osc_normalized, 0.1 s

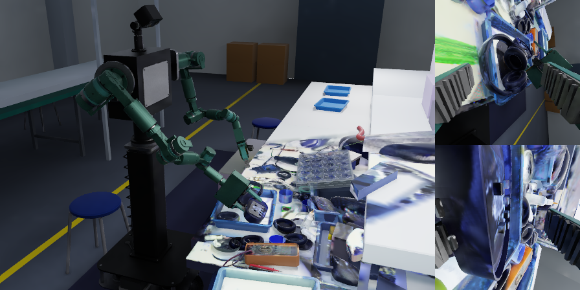R 538 -101 74, 83 4 -56, 56 3 83, 80. L 415 199 154, 45 -74 -50, -3 -57 82, 69. Camera 945 -1676 950, -32 88 -34, 94 34 0

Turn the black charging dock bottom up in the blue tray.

[0.000, 0.000, 0.000, 0.000, 0.000, 0.000, -1.00, 0.000, 0.000, 0.000, 0.000, 0.000, 0.000, -0.75]
